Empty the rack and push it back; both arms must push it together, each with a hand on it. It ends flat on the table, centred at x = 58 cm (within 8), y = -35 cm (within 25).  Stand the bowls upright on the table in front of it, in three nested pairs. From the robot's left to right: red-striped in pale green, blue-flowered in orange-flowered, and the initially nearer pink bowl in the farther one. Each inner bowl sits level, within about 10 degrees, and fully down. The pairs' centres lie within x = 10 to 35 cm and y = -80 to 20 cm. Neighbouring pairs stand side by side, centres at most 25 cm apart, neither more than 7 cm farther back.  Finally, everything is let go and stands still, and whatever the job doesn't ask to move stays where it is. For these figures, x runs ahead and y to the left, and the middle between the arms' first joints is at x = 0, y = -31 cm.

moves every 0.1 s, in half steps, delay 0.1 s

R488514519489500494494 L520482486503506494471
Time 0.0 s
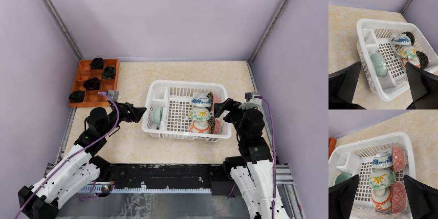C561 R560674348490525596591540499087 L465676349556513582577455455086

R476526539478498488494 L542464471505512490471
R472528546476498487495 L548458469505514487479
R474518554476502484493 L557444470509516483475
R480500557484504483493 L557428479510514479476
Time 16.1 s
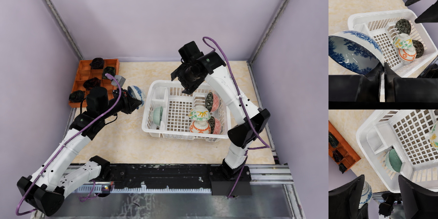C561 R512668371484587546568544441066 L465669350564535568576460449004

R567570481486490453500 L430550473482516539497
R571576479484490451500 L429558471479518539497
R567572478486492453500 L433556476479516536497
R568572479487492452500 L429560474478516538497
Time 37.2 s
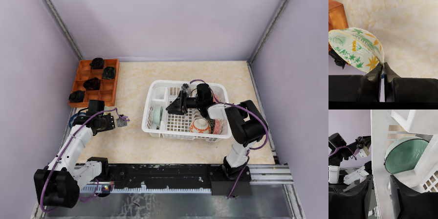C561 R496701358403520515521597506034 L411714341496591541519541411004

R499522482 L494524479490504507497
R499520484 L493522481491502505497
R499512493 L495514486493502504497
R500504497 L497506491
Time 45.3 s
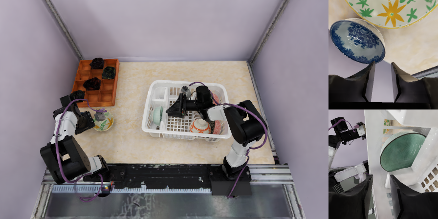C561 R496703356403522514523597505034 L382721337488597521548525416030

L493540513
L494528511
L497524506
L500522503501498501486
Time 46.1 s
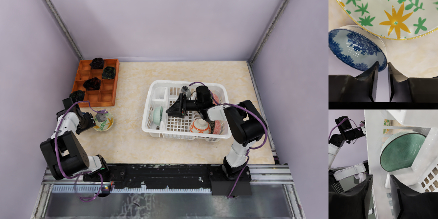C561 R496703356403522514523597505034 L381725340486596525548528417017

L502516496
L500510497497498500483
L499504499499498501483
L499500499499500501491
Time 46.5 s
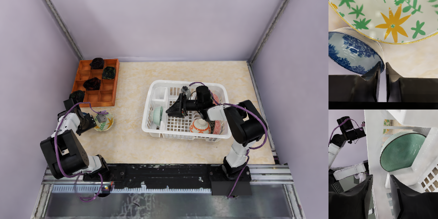C561 R496703356403522514523597505034 L381726340486596525549528417004

L502502493
L502502493
L502502493
L502488493
L503474494
L502438496
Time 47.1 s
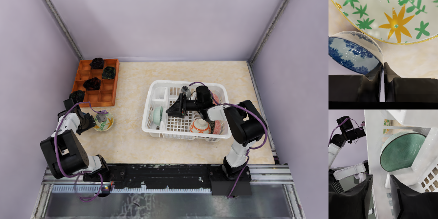C561 R496703356403522514523597505034 L381726339486596524549528417004

L500402500
L530374505503508500497
L556358513508518503497
L583382509508526503497
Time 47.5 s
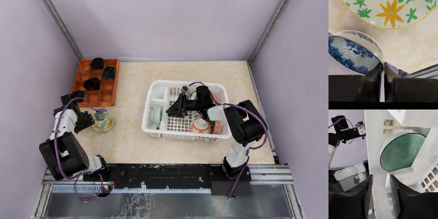C561 R496703356403522514523597505034 L385714338488597520546523414004

L593414500506530500497
L584444492503526500497
L561458495503518500497
L545468504507514502497
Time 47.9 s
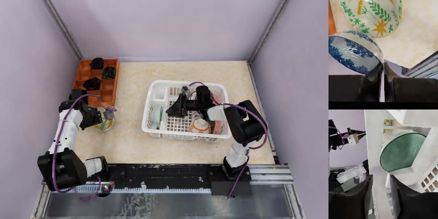C561 R496703356403522514523597505034 L400707337494598519531520407004

L535476511510512502497
L531482515513512502497
L526486516513510502497
L521490513513508502497
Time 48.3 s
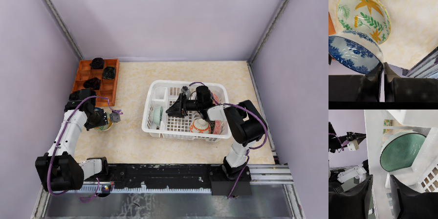C561 R496703356403522514523597505034 L405707337495598519524519405004

L517494512513506502497
L515494513513506502497
L515492516513506502497
L516492520514506500497
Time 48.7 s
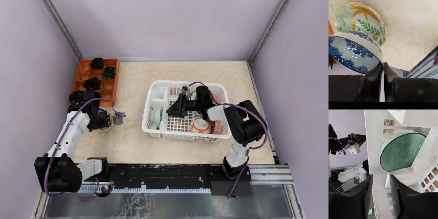C561 R496703356403522514523597505034 L408708336495598517520518404004

L514492520514506500497
L508490520514504500497
L504486521514502500497
L501484521514502500497
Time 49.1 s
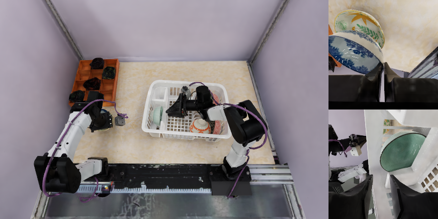C561 R496703356403522514523597505034 L410709335496598517518517403004

L501484521514502500497
L501484521514502500497
L501486521514502500497
L501488516511502500497
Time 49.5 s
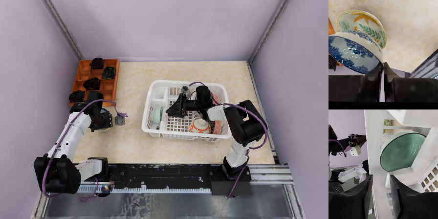C561 R496703356403522514523597505034 L410708337496598521518521404004

L500492511506502500497
L500496506
hold
hold
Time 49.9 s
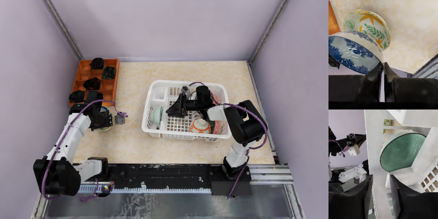C561 R496703356403522514523597505034 L410708338496597523518524405004

R470506503 L500510503501500501497
R442510505500498503500 L501520504503500503497
R433512508 L503550506508500506497
R440510518 L503578503510500507497
R464500529506504503500 L501570501508498506497
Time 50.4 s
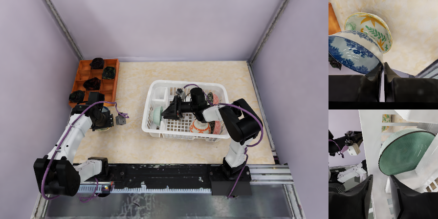C561 R488707352403523509523597502034 L411714338494597525515525404004

R475492532508506506500 L498550510511496506497
R477492528508504506500 L498530521515494505497
R478496523507502504500 L498528518514494503497
R481498521506502503500 L498528507508494503497
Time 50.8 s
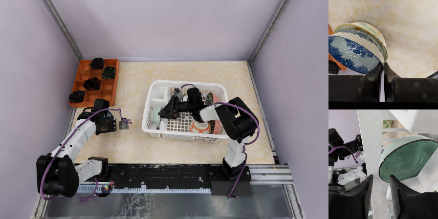C561 R486706354403522511522597502034 L411720339492595529514530406004

R484494521507502502500 L497520503506494503497
R488496519507502502500 L497514503504496502497
R488496519506502503500 L497510500
R490498518506502503500 L497510497
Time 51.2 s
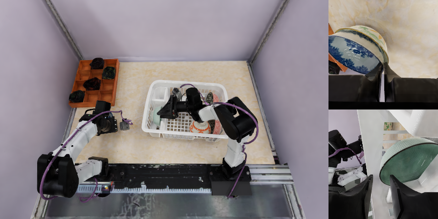C561 R485706354403522511522597503034 L411722340491595531514532406004

R490498518506502503500 L496510496
R490498518506502503500 L497510494
R491498517506502503483 L497510494
R493498515506502503483 L497506497
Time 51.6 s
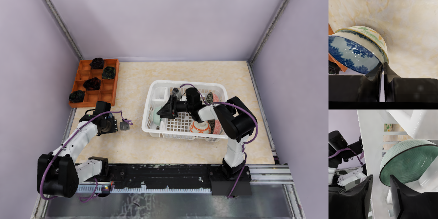C561 R484706355403521511522598503029 L411723339491595531515532407004

R495496510504500502471 L499504499
R497496506503500500482
R499498501503500500491
R499496499
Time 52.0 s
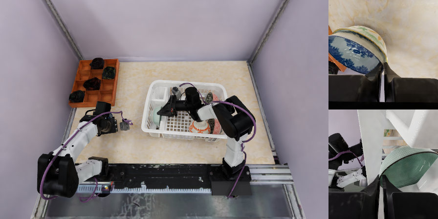C561 R484706357403521513522598504005 L411723339491594531516533407004

R499496499
R499496499
R499482499 L499500499500500500517
R499468499 L500500500500500500517
R500440503491498503496 L503490494500500500515
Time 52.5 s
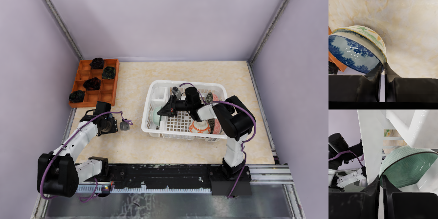C561 R484706357403521513522597504005 L410723340490594533516534407018

R501414507482500504496 L506482483
R501390510476502506496 L508460473
R504378510473506509496 L511440465
R508382509469516510496 L541416467504504502500
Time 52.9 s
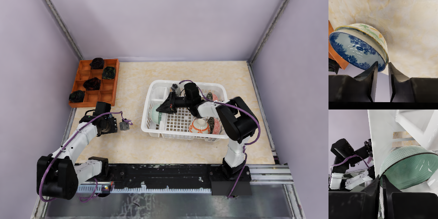C561 R483697359403522513522597495005 L411720338489594533515534407019

R512390510466524510496 L570400472517508506500
R515398513462532509496 L598404473522510509506
R515400519462538509496 L601412473525504509506
R515408519466538510496 L583424480524494511507
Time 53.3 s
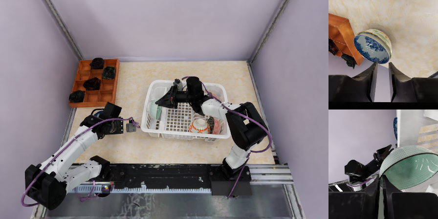C561 R484683361404521521517596478005 L427706336493589545502545411025

R514414517470534512496 L565434488524488511500
R512422516473532512496 L555440494525486512500
R511436514477528502496 L555440500527490511500
R508444512482526492496 L561438503528492509500
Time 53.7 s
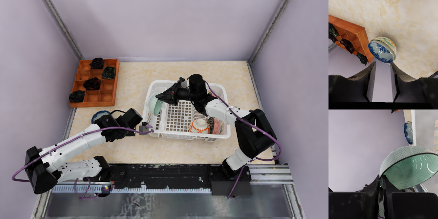C561 R485675363408522532510593463005 L441699335490583555497555416027

R505448509486524485496 L562438505529494508500
R507454507488524481496 L563438506529496508506
R507464507486524477496 L565438507528498509506
R510472510487524474496 L566438509528500509500
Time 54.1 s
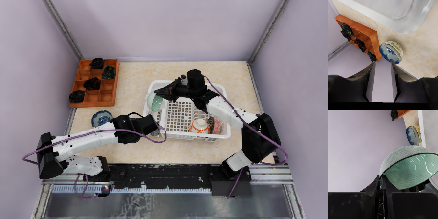C561 R484668364413531539513589457005 L454693335488576564493564423033

R510474510487524474496 L569438512529500511500
R511476512488524473496 L569438512529502511500
R510480513488522473496 L569438512529502511500
R508486514488522473496 L569438515529504511500
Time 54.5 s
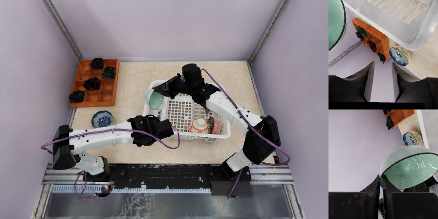C561 R483663366422543545519585452005 L467688337488567573489572432033

R507496516485522473496 L569438517529504511500
R507508516484522471496 L563442517529504511500
R510514513485518476496 L546450514524504511500
R511510512486518480496 L535456517521504510500
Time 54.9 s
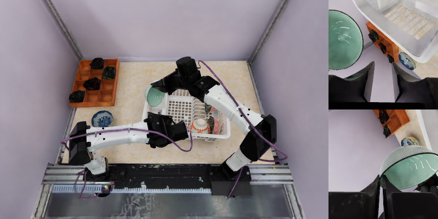C561 R481660368431553549525581447005 L480683339489559580485579440033

R512508510489516483496 L526460519520504509500
R510502510489514486496 L526462522520504509500
R507500507492512488496 L526464522517504509500
R507498507493512490496 L526468519515504507500
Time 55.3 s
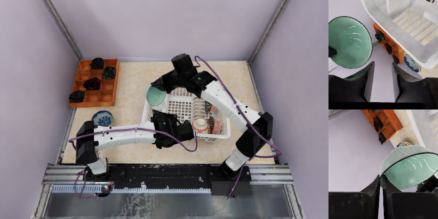C561 R482660369437560549528577442005 L483681341488554584482582445033

R508500506493510493496 L525468518514504506500
R505500506495510494496 L521470516514504506500
R505498506495510494496 L521470516514504506500
R505496506495510494496 L519470518514504506500
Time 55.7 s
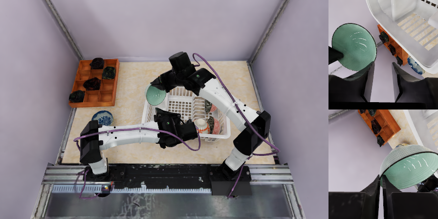C561 R482661370441564550530574440004 L486681343489551586480583448033

R505494506496508496496 L518470516511502506500
R507496504497506497496 L512472513510502505500
R507500504499506499496 L507472510508500503500
R507500504 L501474507507500504500
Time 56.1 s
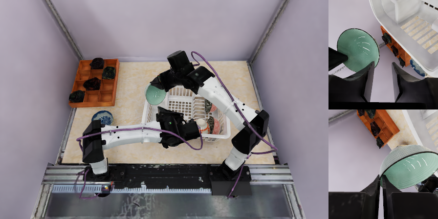C561 R481660370443565550530573439004 L489680344490549587479584450033

R504498504 L501476507507500504500
R504498504 L501476507507500504500
R503498503 L498480504505500506500
L497488503503500506500
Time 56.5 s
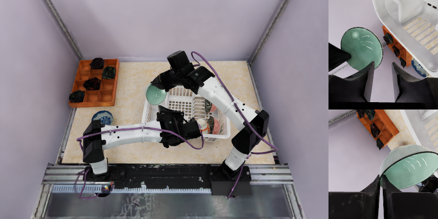C561 R482660370444566551529573438004 L489678344490547588479585452033

L496494501
L497500500
L497500500
L499500499
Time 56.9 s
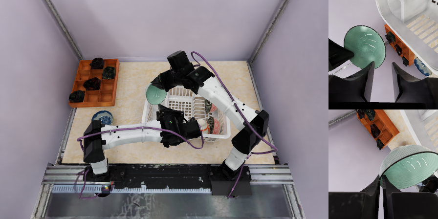C561 R482660371444566551529573438004 L489677345489546588477585453033

hold
hold
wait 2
L491514525501502499500
L482526550501506499500
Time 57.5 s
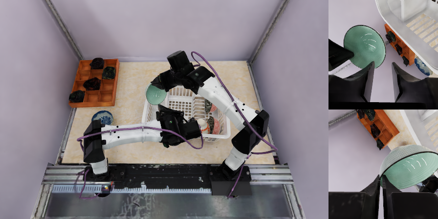C561 R482660371444566551529573438004 L489677345489546588476585453033

L480528546
L482520542500506494500
L499508531500508489500
L504512521500510489500
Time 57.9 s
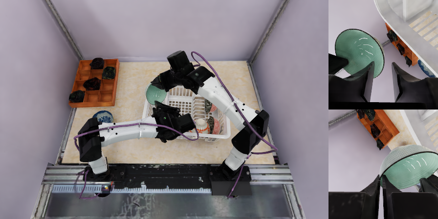C561 R482660371444566551529573438004 L485680352487544589474585454033

L499516520497508491500
L498514516497506491500
L500510508496506490500
L500508503496506490484
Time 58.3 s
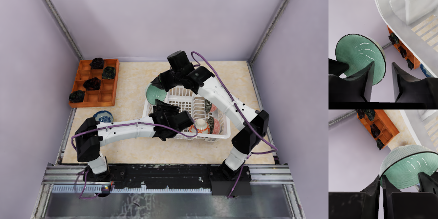C561 R482660371444566551529573438004 L485682355489543590473585456033

L499508499495506491484
L499508499495504491488
L497510497495504491500
L497510497495502491500
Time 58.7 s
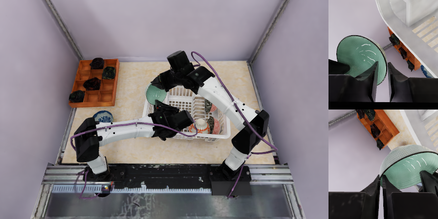C561 R482660371444566551529573438004 L485682355490544589473585455017

L497508497496502493500
L499504499497502494483
L501504499499502496483
L501502499499500499491
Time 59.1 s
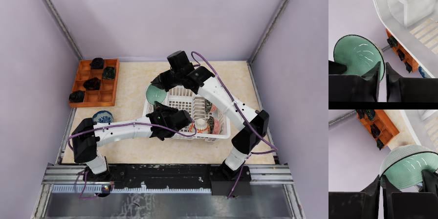C561 R482660371444565551529573438004 L484683355492546589475585454003

hold
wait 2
R501500499500500500524
R501500499500500500524
R501500499500500500521
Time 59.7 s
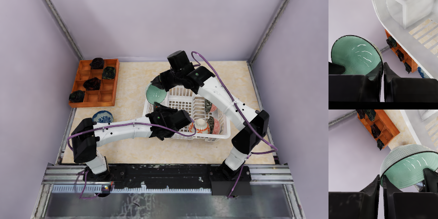C561 R482660371444564552528574439026 L485684355493547588475585453003

R502504496 L499494501
R503508494 L498492504
R504508496 L500490503
R503508494 L501490504
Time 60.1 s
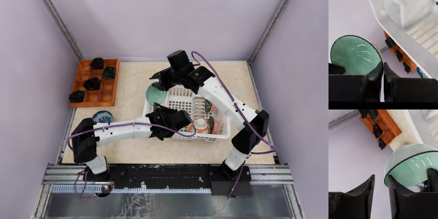C561 R482659371444564552528574439027 L484684355493547588475584452003

R512498486 L500490503
R519490479 L500492503
R529478473 L470504506500496494498
R535470467 L442512508495492489498
R538470467 L419522508491490481498
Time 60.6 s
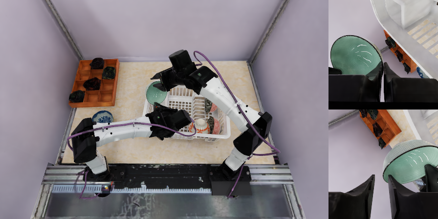C561 R484656368443564552528574439027 L483684355492547588477585452003

R543488464495498486507 L402524502486490477498
R549506462492496474507 L407524495484492471498
R556524461491496464505 L415528489482494470498
R562544461491496459508 L418534486480496470498
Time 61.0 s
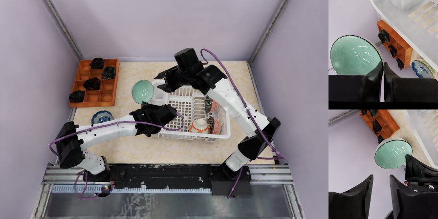C561 R489651363445567551532573439033 L466683356490552585489584447003

R568558461491496453508 L418538484478496471498
R569562462493496452506 L423542482478496471498
R567566466493496452508 L424542481478498471498
R566570468493494452507 L423546479477498472498
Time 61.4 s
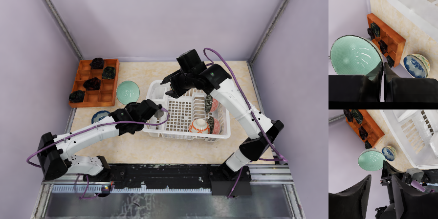C561 R497657359457576548544564437043 L451684355491558581505582442003

R565572466493494452505 L423548477475500474498
R566578465491494450508 L426548477474502475498
R565586464492494447508 L430548475474506475498
R563588462492492447505 L434550477474508478498
